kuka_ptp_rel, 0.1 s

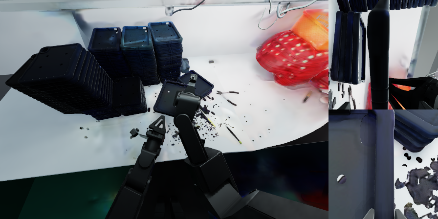R joints -6 -10 27 -106 28 -38 83, 513 -82 152, 61 -19 -77, -30 -95 0, 14. L joints -27 0 -22 111 80 -2 2, 405 34 146, 95 -32 -3, 2 -1 100, 49. Torso joints 63. Base. Camera 218 26 566, 50 0 -86, 0 -100 0

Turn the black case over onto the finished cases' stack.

R: PTP_REL {A1 -0.72, A2 -0.36, A3 -0.27, A4 0.43, A5 0.29, A6 0.24, A7 0.71}
R: GRIP(0.0)
L: PTP_REL {A1 0.27, A2 -0.10, A3 -0.64, A4 -0.05, A5 0.01, A6 0.00, A7 1.53}
L: GRIP(49.7)
